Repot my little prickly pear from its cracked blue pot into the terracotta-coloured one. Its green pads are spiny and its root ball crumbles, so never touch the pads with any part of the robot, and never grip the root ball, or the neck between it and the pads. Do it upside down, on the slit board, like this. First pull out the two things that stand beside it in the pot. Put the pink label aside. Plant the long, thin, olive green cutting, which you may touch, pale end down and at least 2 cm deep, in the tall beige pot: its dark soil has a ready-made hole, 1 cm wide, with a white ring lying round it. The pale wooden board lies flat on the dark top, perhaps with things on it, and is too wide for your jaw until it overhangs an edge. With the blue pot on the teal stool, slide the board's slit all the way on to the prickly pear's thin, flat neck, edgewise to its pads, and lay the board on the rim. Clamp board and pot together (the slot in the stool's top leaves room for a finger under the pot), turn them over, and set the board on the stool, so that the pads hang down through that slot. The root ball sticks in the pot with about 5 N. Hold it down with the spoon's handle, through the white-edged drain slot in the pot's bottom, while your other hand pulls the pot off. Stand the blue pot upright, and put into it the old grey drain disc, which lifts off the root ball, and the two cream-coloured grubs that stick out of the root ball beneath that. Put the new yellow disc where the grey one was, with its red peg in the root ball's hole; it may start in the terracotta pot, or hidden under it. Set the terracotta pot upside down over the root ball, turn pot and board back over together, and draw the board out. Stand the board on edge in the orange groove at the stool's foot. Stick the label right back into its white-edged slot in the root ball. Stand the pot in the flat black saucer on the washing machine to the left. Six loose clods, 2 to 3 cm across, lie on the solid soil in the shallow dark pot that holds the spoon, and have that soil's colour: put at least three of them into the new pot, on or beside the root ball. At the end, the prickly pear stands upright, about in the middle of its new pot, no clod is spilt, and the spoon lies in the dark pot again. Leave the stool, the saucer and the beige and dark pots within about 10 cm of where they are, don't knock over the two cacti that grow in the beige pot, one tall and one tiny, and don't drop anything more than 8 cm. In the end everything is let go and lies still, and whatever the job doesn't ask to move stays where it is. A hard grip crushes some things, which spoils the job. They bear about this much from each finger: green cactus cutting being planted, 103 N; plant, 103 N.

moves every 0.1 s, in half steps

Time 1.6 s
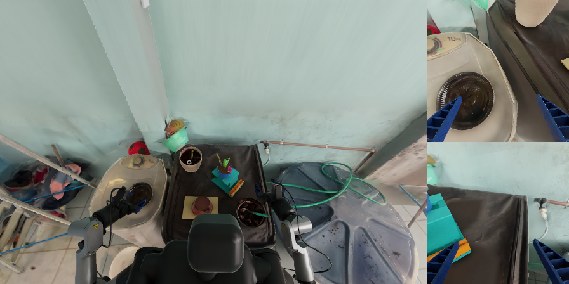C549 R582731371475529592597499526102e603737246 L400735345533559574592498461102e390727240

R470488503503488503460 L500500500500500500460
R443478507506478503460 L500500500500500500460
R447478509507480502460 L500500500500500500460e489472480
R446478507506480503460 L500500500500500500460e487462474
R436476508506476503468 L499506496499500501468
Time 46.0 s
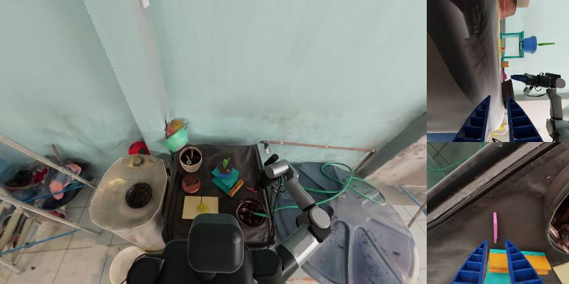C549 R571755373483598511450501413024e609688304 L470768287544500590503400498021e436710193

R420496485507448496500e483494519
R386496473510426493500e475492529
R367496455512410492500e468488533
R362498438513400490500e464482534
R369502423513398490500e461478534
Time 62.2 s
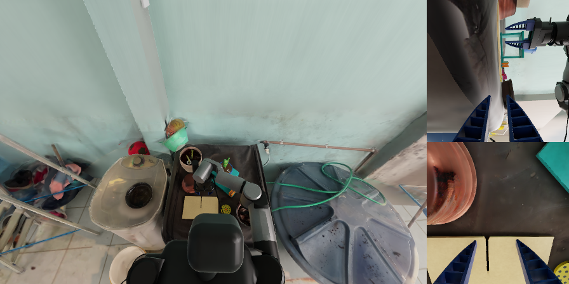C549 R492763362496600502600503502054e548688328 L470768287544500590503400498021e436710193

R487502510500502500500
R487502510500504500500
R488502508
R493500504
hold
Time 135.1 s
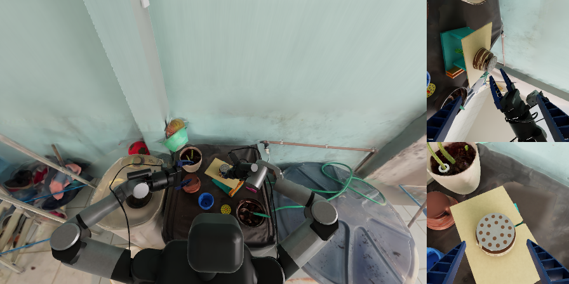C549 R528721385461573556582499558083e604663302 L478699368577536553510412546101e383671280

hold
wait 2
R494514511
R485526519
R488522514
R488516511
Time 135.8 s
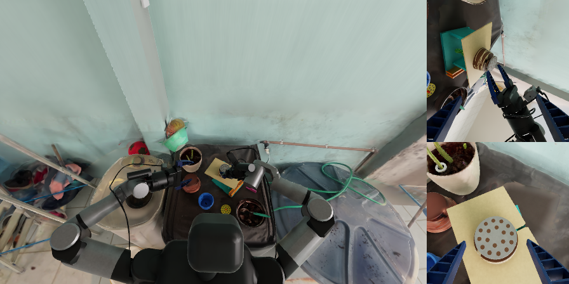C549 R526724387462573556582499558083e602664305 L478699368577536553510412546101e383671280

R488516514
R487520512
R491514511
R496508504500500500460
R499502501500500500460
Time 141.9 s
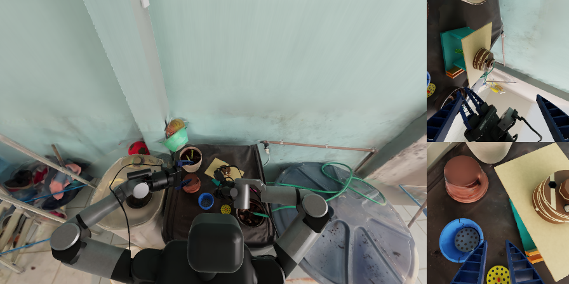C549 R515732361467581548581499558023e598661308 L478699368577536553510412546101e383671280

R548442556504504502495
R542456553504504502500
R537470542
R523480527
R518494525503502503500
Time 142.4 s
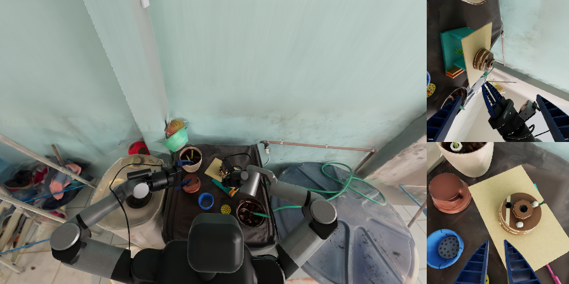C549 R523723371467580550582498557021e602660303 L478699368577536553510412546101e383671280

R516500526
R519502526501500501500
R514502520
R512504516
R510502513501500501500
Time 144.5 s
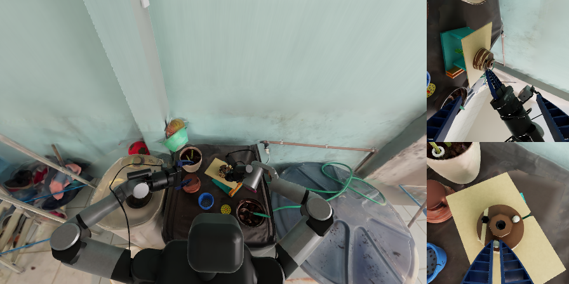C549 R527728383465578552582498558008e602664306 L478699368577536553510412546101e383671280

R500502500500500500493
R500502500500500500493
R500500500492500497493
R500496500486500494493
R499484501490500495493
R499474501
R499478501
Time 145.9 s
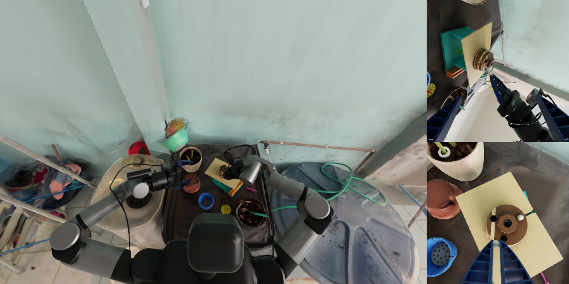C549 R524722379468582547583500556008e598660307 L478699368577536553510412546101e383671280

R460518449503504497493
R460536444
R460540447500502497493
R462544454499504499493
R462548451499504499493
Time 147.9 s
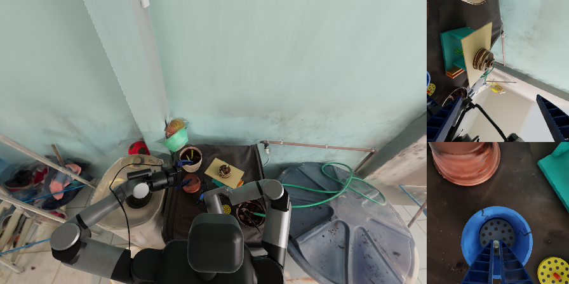C549 R496757349485590541594501534008e568669325 L478699368577536553510412546101e383671280

R497518506
R498516504
R498516504
R497516506
R497514506
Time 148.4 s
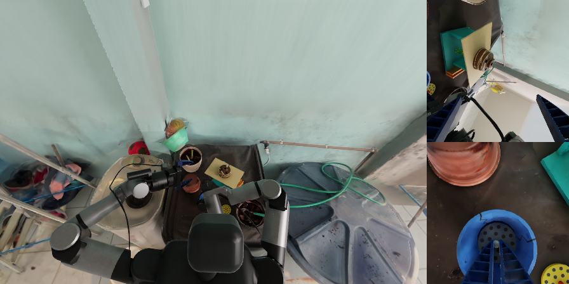C549 R496760350485590541594501534008e567671326 L478699368577536553510412546101e383671280

R499510501
R500504500
hold
hold
R499502499500500500514
R499502499500500500513
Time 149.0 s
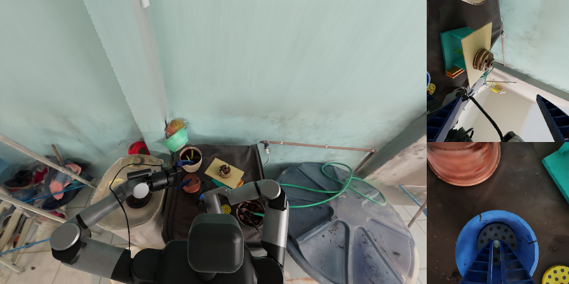C549 R496761350485590541594500534014e567672326 L478699368577536553510412546101e383671280

R500502500500498500509
hold
hold
hold
R511460495501506499500
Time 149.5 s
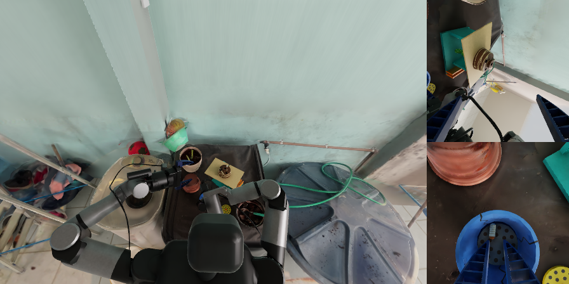C549 R496760350485590541594500534019e567671325 L478699368577536553510412546101e383671280

R523418489503510500500
R532402528508520506500
R544412563511530509500
R550418573511536509500
R548416571510536510500
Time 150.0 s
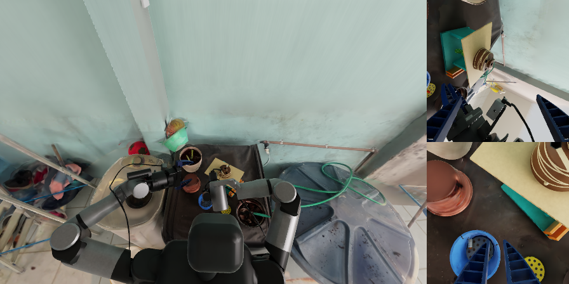C549 R507740360491587549599504511019e575661321 L478699368577536553510412546101e383671280

R552418572508538509500e526490487
R555420575507538507500e517496492
R545444565501532504500
R538460560500526500500
R533470552500524500500
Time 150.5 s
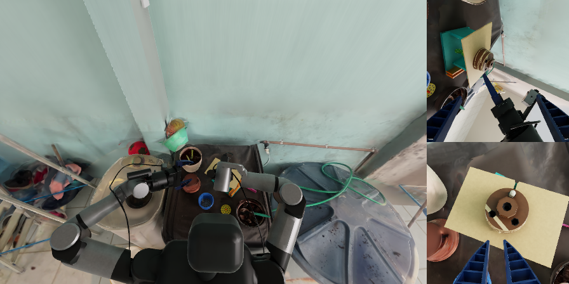C549 R519724377503585553598507482019e577659319 L478699368577536553510412546101e383671280

R523480536500516500500
R519492532499512496500e484514512
R516500532497512494500e478520515
R512502530497510497500
R512500524497508497500
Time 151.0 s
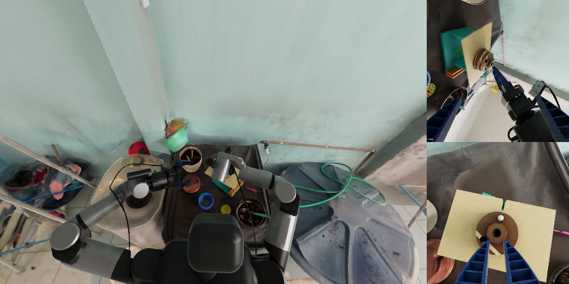C549 R523723386512585551596504472019e573661321 L478699368577536553510412546101e383671280

R511500520499508499500
R509502516500506497500
R507500513
R507500513499504499500
R507500513499506499500
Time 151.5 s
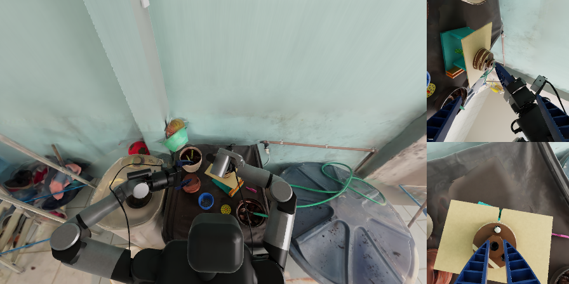C549 R526723390515585550594503467019e570662322 L478699368577536553510412546101e383671280

R507500513
R504500507500502497500
hold
hold
hold
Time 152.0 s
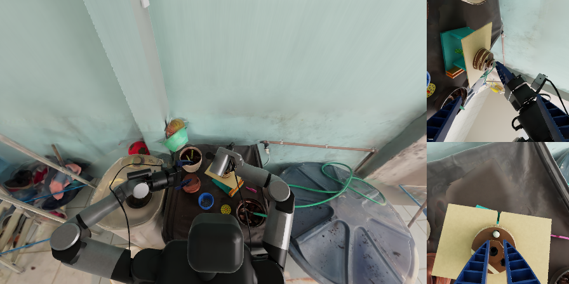C549 R526723391517585550594501465019e568663323 L478699368577536553510412546101e383671280

hold
R503510506491504503500
R505520511486506505500
R505524514484508507500
R503522511487506507500
R503518509491506505500
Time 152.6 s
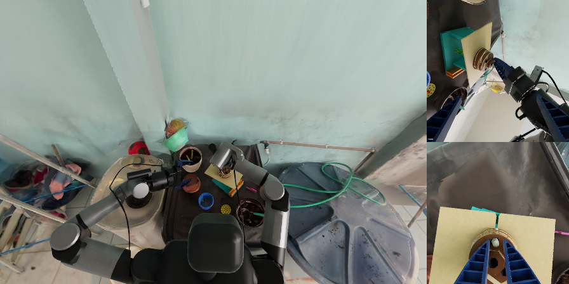C549 R528727394516590540592501461019e565665324 L478699368577536553510412546101e383671280

R500510503494502503481
R497504500499500501481
R499502499500500500492
R499502499500500500493
R499502499499500501493
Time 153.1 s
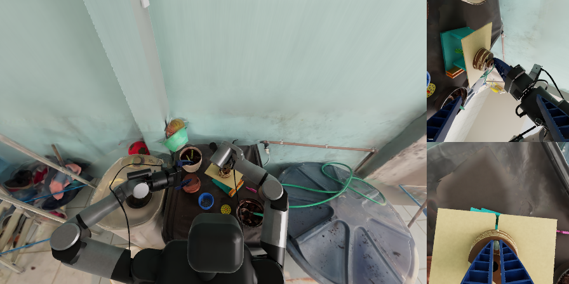C549 R528728394516591539592501460008e564666325 L478699368577536553510412546101e383671280

R497500497506500497493
R497498497512500492493
R497486497507498493493
R497476497
R499482499
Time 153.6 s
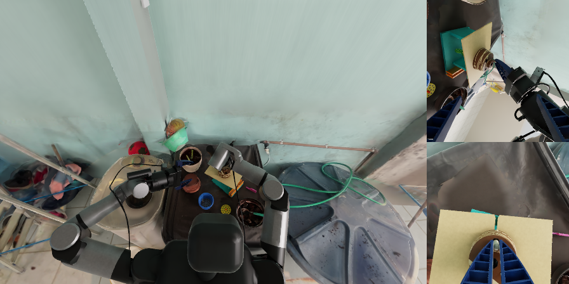C549 R528726394519588543592500460008e564664324 L478699368577536553510412546101e383671280

R499492501
hold
hold
hold
hold
R488466481500494503493
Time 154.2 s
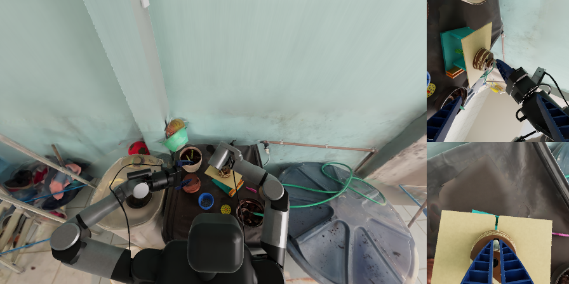C549 R527724393519588543592500460008e565664324 L478699368577536553510412546101e383671280

R477436464501488504493
R466448452503482506493
R462482445501478507493
R462500440501476507493
R477500464501486504493
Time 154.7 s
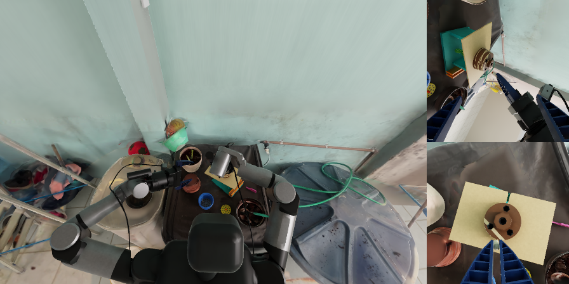C549 R519717381507589546597505476008e571659321 L478699368577536553510412546101e383671280

R478512465500484500493
R471524455500480500493
R463530444499476501493
R480518467499486501493
R482526470500486500493
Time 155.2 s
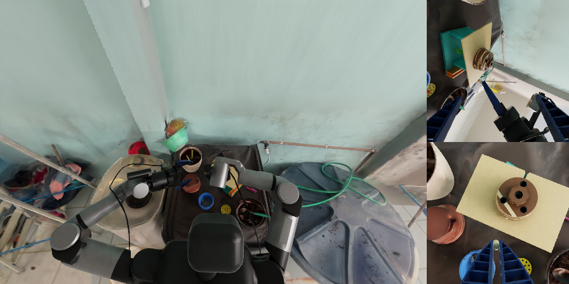C549 R513722371500589546600505491008e574660320 L478699368577536553510412546101e383671280

R474538461500480500493
R469548450499476499493e504526510
R484528471499486499493e501520507
R482532470499486499493
R478542463500482497493
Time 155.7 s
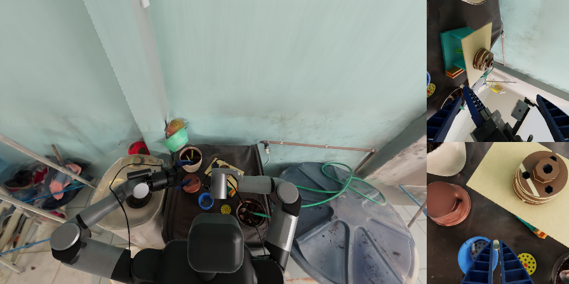C549 R507730361493589545600504507008e575664322 L478699368577536553510412546101e383671280

R474556453499478496493
R485536473497486497493
R484536471497486497493
R478544463499482499493
R474556450497478497493
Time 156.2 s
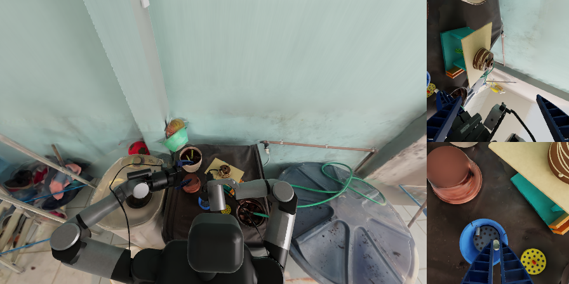C549 R501741352489590543597501523008e573668323 L478699368577536553510412546101e383671280

R487534471499488499493
R485538476499488499493
R481548474500484500493
R484546471499486499493
R490538493
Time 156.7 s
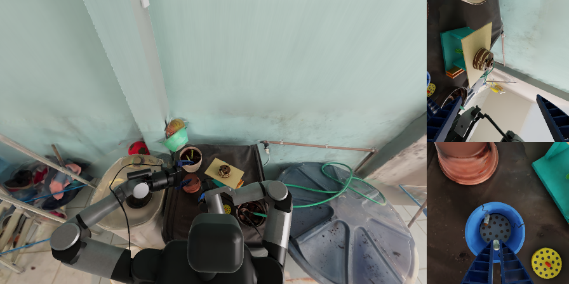C549 R497751346485590541594500534008e571673325 L478699368577536553510412546101e383671280

R491536508
R497534511
R498520507
R497516506
R496518507
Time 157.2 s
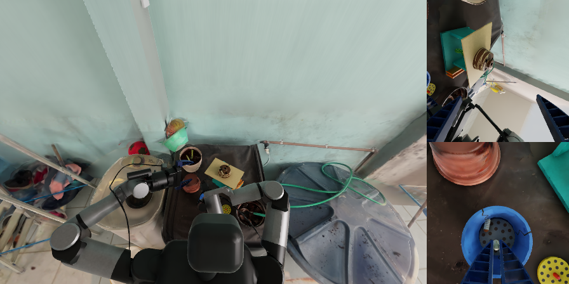C549 R496757349485590541594500534008e569676326 L478699368577536553510412546101e383671280

R497518506
R497516506
R497516506
R500516506
R498514504
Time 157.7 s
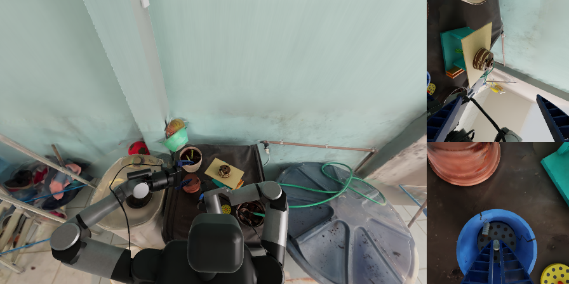C549 R496760350485590541594500534008e569679327 L478699368577536553510412546101e383671280

R497508503
R499504501
hold
hold
R500502500500500500514
R500502500500500500513
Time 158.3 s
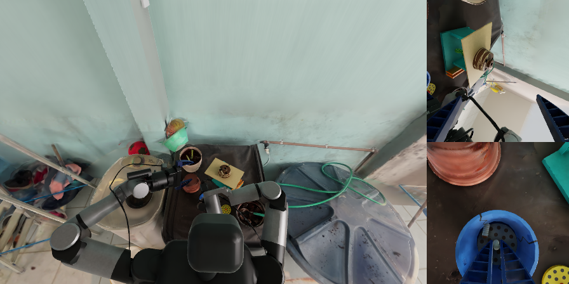C549 R496761350485590541594500534014e569679327 L478699368577536553510412546101e383671280

R500502500500500500509
hold
hold
hold
R506458480
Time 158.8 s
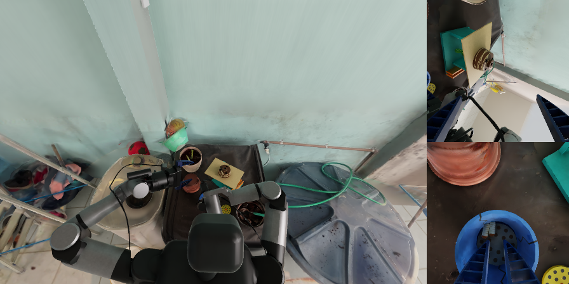C549 R496760349485590540594500534019e570678326 L478699368577536553510412546101e383671280

R514418462
R535432470499494499500
R557472482494490497500
R567492483490492498500
R565506485489492497500
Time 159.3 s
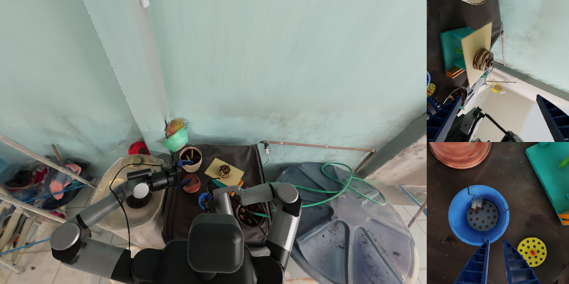C549 R508751343485593535591500541019e581672322 L478699368577536553510412546101e383671280

R567518486490492495500
R563522485490492495500
R544516488492494497500
R534514492494496497500
R534514492496496496500
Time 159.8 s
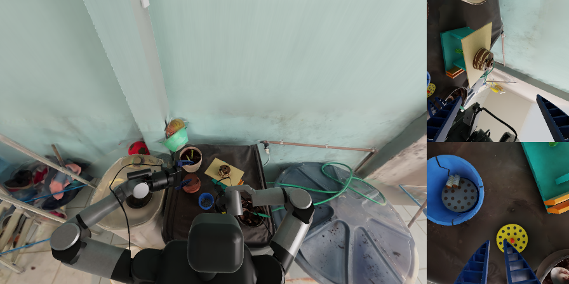C549 R520755340486595528588500547019e592673316 L478699368577536553510412546101e383671280

R534514492494498494500
R527512494494498497500
R521510496496498498500
R518508496
R516506496497498497500
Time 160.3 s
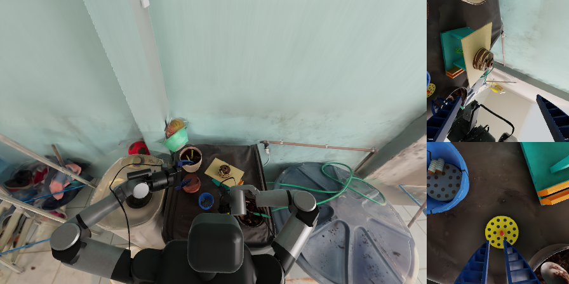C549 R526757339487596524587499549019e596673314 L478699368577536553510412546101e383671280

R516506496
R516506496
R516506496497498497500
R509504497
R504502499
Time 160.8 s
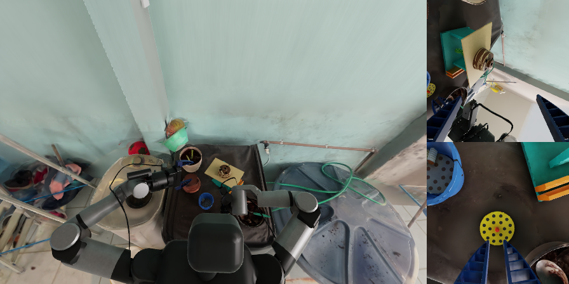C549 R528759339489597523586498550019e597674313 L478699368577536553510412546101e383671280

hold
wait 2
R501514504
R500526506
R498530504
R499518501
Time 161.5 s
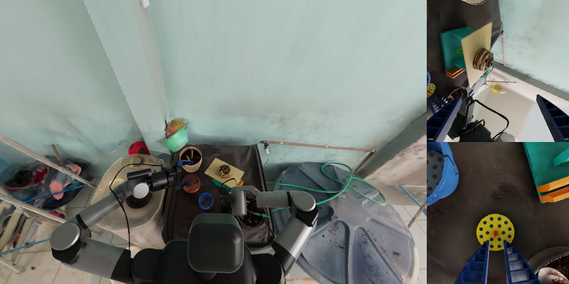C549 R529763340489597523586498550019e597676314 L478699368577536553510412546101e383671280

R497514503
R496514504501500501500
R497516503
R499514501
R497514503
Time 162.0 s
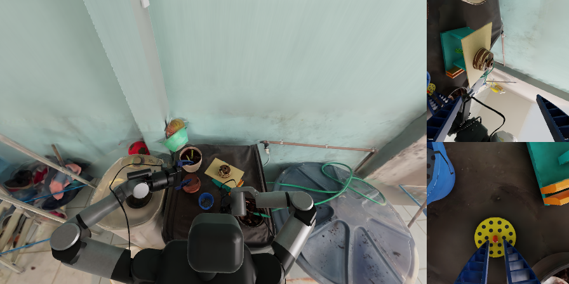C549 R528766341489597523586498550019e597678314 L478699368577536553510412546101e383671280

R497514503
R499510501
R499504499501500501480
R497502500501500501480
R499502499500500500493
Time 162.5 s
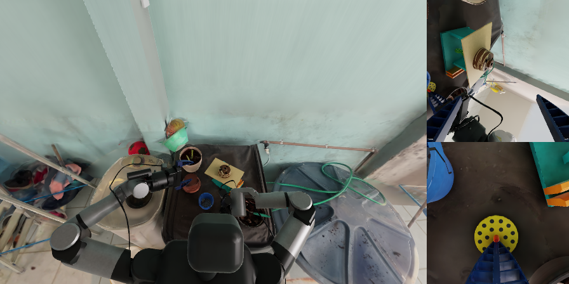C549 R528768341488597523586498550000e597679315 L478699368577536553510412546101e383671280

hold
hold
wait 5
R500500500500500500520
R500500500500500500520
R500500500500500500513
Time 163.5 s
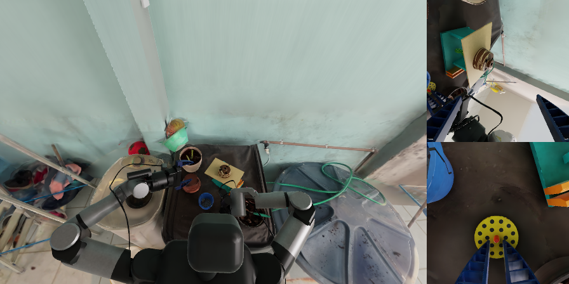C549 R528768341488597523586498550018e596679315 L478699368577536553510412546101e383671280

hold
hold
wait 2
R498500507
R495500513
R495500510
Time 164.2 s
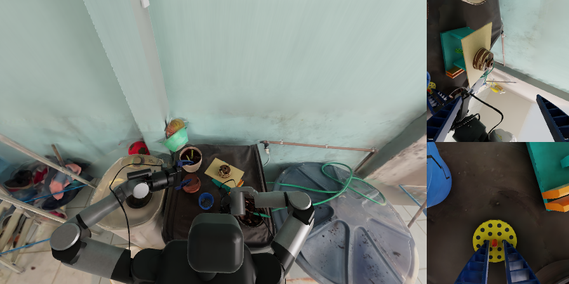C549 R528768342489596524587498550019e596679315 L478699368577536553510412546101e383671280

hold
hold
R499498499500498500481
R499498499500498500481
R499498499500500500493
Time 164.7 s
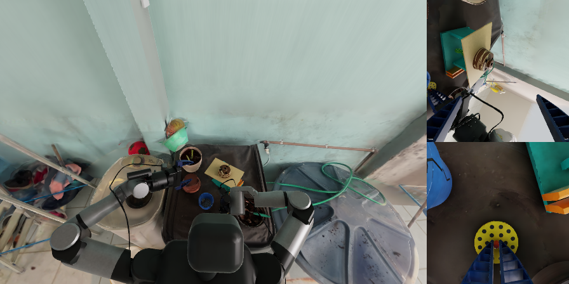C549 R527768343489596524586498550007e596679315 L478699368577536553510412546101e383671280

R499500499500500500494
R500500500500500500494
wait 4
R499454501
R497408506503500503494
R476388533519500512494
R463396549529502519494
R452408554531504521494
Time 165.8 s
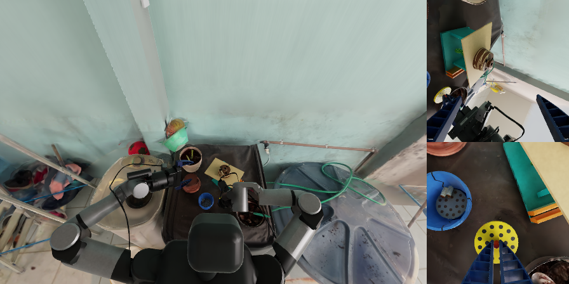C549 R522747348481592535587500549007e597671312 L478699368577536553510412546101e383671280

R448416558531508521494
R441428556533508521494
R436440555532508519494
R441456545529504516494
R445464544528504515494
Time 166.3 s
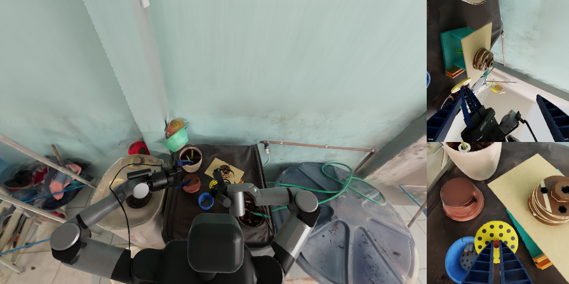C549 R507731363469573561591502542007e593669315 L478699368577536553510412546101e383671280

R461480526518502510494
R461486526521500510494
R455480537529502514494
R454486530532498514494
R458488526532496514494
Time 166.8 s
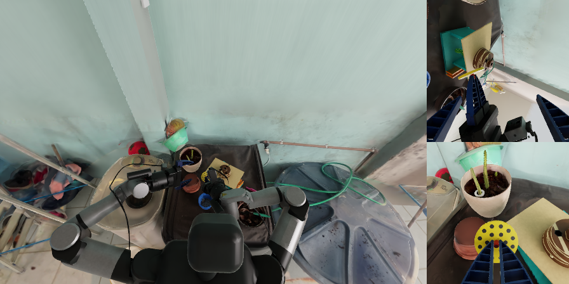C549 R496723373462549578590503543007e588675320 L478699368577536553510412546101e383671280

R466492519529492514494
R470492515529490514494
R476494509528488512494
R477494505528486512494
R484492504527486513494
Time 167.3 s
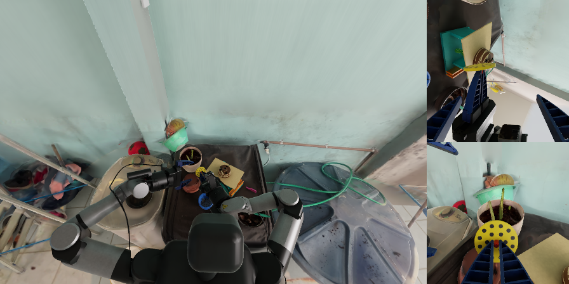C549 R488718377448519583585500553007e589687320 L478699368577536553510412546101e383671280

R489494503527486513494
R494490503527484513494
R497492503525484512494
R501490501525484512494
R501490499525482515494
